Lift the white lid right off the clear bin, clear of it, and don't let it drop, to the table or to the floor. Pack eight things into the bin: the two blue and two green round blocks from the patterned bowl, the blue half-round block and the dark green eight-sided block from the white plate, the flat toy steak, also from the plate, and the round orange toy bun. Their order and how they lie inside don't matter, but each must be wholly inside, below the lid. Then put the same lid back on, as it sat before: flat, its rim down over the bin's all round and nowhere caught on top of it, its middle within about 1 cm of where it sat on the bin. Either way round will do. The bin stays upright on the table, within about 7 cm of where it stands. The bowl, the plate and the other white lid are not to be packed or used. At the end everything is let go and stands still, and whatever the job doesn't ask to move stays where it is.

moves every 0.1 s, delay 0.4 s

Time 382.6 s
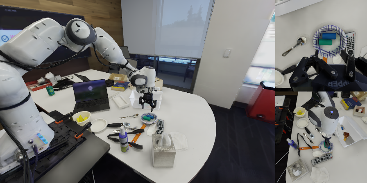C527 R513636429500600500588500453069e423502397

R508530506
R510526507
R510525507
R509523507
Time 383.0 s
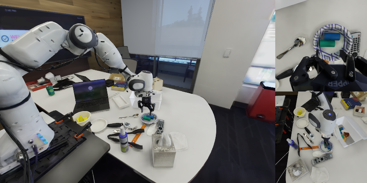C527 R511645429502600497589497455069e423507399

R509521507
R509517507
R509516507
R509516507
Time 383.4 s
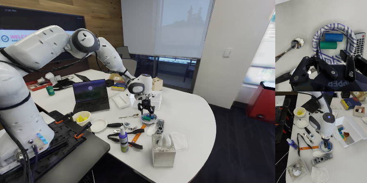C527 R511650429503600497590496456069e424510400

R508517506
R508518506
R508516506
R507513506
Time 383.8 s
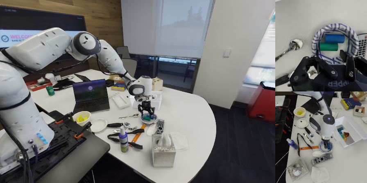C527 R512653429503600496590496456069e425513401

R507511507
R507509507
R507508507
R507508506
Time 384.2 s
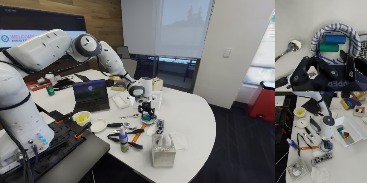C527 R512655428503600496590496456069e425515401

R506508505
R504507503
R502504502
R501501501
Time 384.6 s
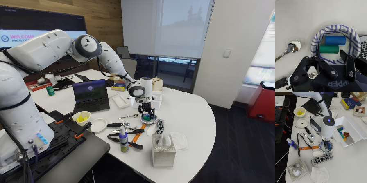C527 R512656430503600497590496456069e426516400

hold
R499498500
R499498499
R498498498
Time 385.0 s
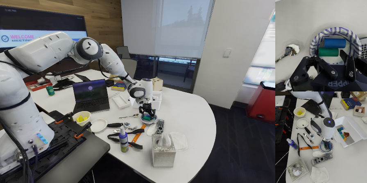C527 R514658430504600498589495455069e426518400

R498498498
R498498498
R498498498
R498498498
R498498498
R498498498
R498499498
R498498498
R499498499
R499498499
R499498500
hold
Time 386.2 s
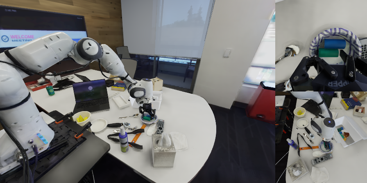C527 R514658430504600498589495455069e427519400

hold
R499500500499500500460
R499500500499500500460
R499500500499500500460
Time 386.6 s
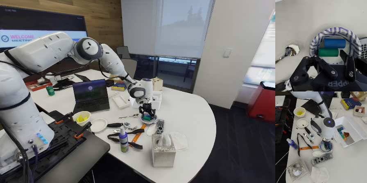C527 R514658430504600498589495455069e426518400

R499501500499500500460
R500501500499500500460
R500501500500500500460
hold
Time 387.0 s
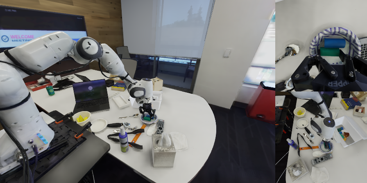C527 R514657430504600498589495455059e426518400

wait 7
R500488500
R500475501
R499456505501499500490
R498440509502498499490
R495428516504495499490
R492422521506493499490
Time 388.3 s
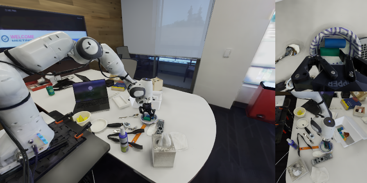C527 R514657430504600498589495455059e426516400

R489424528507491498490
R488428533507490498490
R488445537507490498490
R488460539506490498490
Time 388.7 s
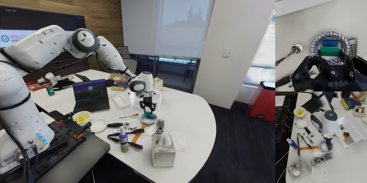C527 R516643435507600501590494456059e423508400

R490472541506490498490
R493485528504492499490
R497490532504493498490
R500492538505493497490
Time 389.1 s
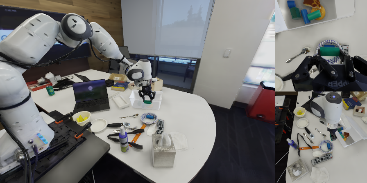C527 R514621447511599510592494462059e418495398

R502492547506492497490
R505494539505493497490
R507498541506493496490
R508502544506493496490
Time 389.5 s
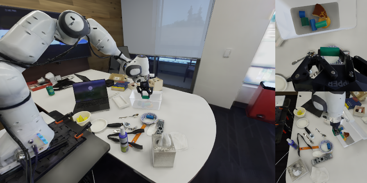C527 R510618456510598514594495466059e416493399

R508504551507492495490
R509505542506494496490
R510507544506494496490
R510508547507494495490
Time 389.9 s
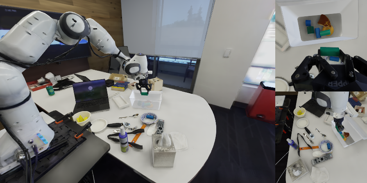C527 R509615467511598519595495470059e415494400

R510509554508493495490
R509508544507494496490
R509515543506494496490
R510522543506495496490
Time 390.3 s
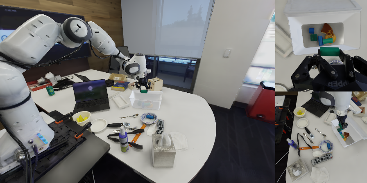C527 R508616478512596523596494474059e416499402

R510524542507495496490
R510534537506496496490
R510541531506496497490
R511547523505497497490
